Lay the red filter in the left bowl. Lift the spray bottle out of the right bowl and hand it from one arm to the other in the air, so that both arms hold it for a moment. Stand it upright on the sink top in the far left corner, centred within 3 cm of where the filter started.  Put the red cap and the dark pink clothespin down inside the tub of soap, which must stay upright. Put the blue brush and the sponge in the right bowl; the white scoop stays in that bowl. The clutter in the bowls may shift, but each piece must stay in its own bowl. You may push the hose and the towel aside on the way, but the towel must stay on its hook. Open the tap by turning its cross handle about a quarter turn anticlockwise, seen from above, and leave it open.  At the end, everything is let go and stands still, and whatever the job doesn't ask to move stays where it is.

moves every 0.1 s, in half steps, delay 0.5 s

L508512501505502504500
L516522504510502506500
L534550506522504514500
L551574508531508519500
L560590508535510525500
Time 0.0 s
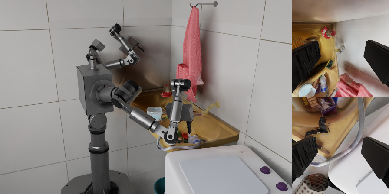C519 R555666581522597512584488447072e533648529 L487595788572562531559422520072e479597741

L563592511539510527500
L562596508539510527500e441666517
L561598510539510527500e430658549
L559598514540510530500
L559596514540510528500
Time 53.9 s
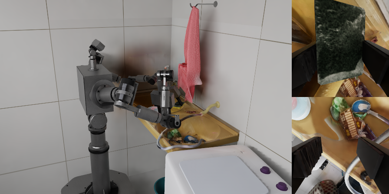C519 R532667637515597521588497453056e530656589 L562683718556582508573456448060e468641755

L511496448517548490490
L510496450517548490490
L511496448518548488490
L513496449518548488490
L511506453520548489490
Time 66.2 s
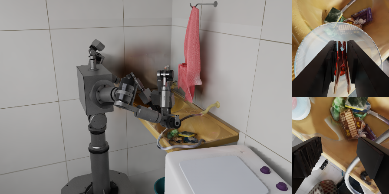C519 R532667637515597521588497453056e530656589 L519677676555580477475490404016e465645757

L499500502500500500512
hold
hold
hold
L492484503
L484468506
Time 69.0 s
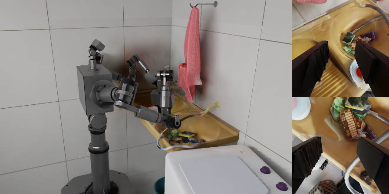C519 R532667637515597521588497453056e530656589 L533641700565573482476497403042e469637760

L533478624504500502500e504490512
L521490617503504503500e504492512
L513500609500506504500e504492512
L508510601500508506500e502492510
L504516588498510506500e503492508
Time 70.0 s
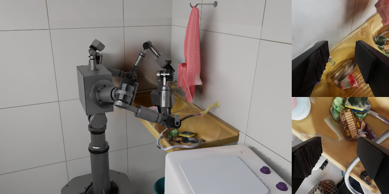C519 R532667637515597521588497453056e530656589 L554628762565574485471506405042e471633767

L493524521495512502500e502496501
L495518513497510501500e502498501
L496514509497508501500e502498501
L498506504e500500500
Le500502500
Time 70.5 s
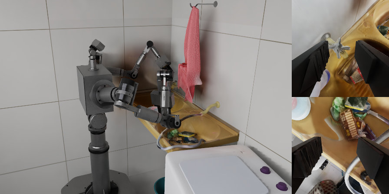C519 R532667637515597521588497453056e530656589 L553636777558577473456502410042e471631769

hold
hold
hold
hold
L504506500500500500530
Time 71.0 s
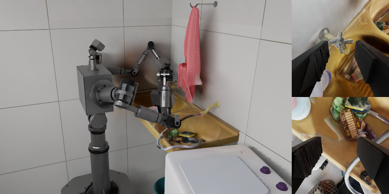C519 R532667637515597521588497453056e530656589 L552639779556576468451500413042e472631769

L508512497501500498530
L516522492500502500506
L522534488
L522536488
L522534488
L518528488503502499500
L515522491
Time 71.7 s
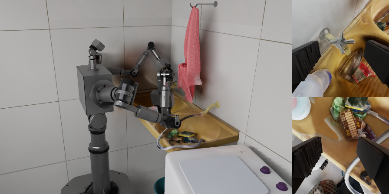C519 R532667637515597521588497453056e530656589 L553640779557576469451501413072e471631769

L509514495
L503510497
L503506499
hold
hold
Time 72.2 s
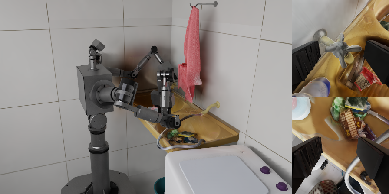C519 R532667637515597521588497453056e530656589 L559648775557576468450501413072e471634767

hold
L500500500500500500460
L500500500500500500460
L500500500500500500460
L500500500500500500460
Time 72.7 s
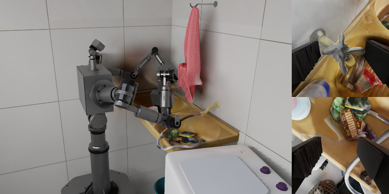C519 R532667637515597521588497453056e530656589 L560650775557576468450501414072e471635767

L500500500500500500460
hold
hold
hold
hold
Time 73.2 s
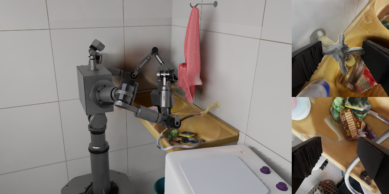C519 R532667637515597521588497453056e530656589 L560650775557576468450501414062e471635766

L500498500497494501490
L500500500497486501490
L501500498495472502490
L501500498495460502490
L500500500495452502490
L500502500494450504490
L500500500492448503490
L501500498493450501490
L501502498495450502490
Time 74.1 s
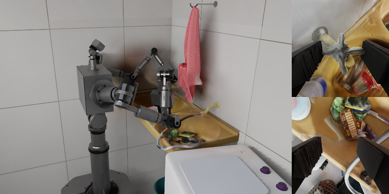C519 R532667637515597521588497453056e530656589 L560650775560576476463500407062e470638763

L500500496495450502490e497506481
L499500497495450502490e498500488
L499502502495448502490
L500500500495448502490
L501498498495452502490
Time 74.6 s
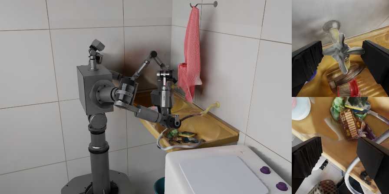C519 R532667637515597521588497453056e530656589 L560650776563578502510495401062e470642751

L500498500495450502490e515468495
L498498499495450502490e517460501
L499496502497458503490
L500496500497464501490
L500498500499476502490
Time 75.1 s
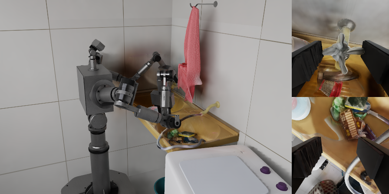C519 R532667637515597521588497453056e530656589 L560650776554580528557490419062e471640745

L501498498499486502490
hold
Le500498511
Le500502511
hold
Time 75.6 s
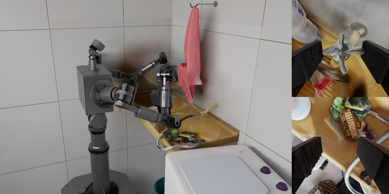C519 R532667637515597521588497453056e530656589 L560650777537582544586488450062e475630743

hold
L500502500500502500514
L500500500500502500510
L500500500500500500505
hold
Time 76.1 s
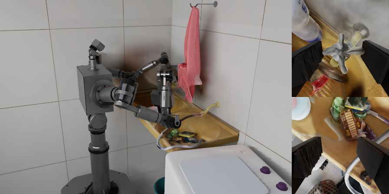C519 R532667637515597521588497453056e530656589 L560650777534582545588488454062e475628744

hold
hold
hold
L493484491
L485468483
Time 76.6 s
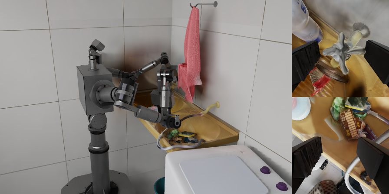C519 R532667637515597521588497453056e530656589 L560651777534582545588489453072e475628743

L478442469
L470422457
L479436463
L488460478e505480504
L493482491e502490512
L500494500
hold
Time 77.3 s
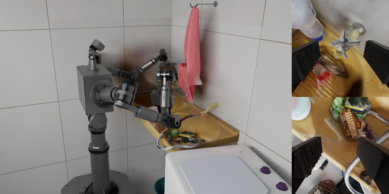C519 R532667637515597521588497453056e530656589 L555642772533583545588490454072e476626742

hold
hold
hold
hold
hold
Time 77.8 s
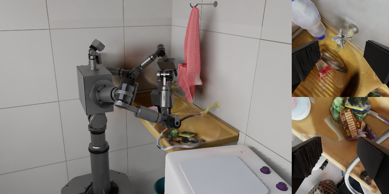C519 R532667637515597521588497453056e530656589 L553634767535582545587489452072e477621740

hold
hold
hold
hold
hold
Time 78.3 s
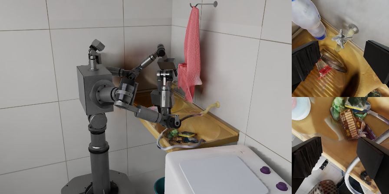C519 R532667637515597521588497453056e530656589 L553634767535582545587489452072e477621740

hold
hold
hold
hold
hold
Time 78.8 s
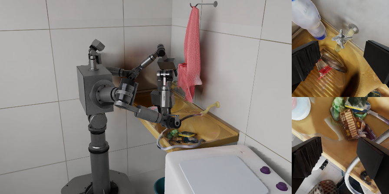C519 R532667637515597521588497453056e530656589 L553634767535582545587489452072e477621741

done
